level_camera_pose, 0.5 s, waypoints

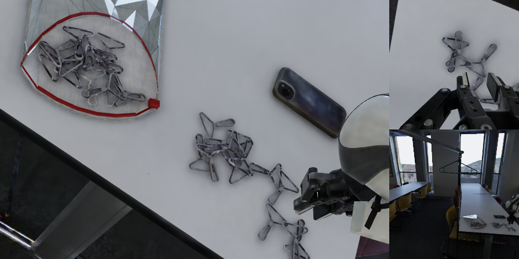R 527 622 322, 1 100 0, -100 1 8, 31. Camera 696, 41 76 50, 88 -47 0
R632656330501600500400501508031

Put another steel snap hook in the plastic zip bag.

R636656329499600500400499506031
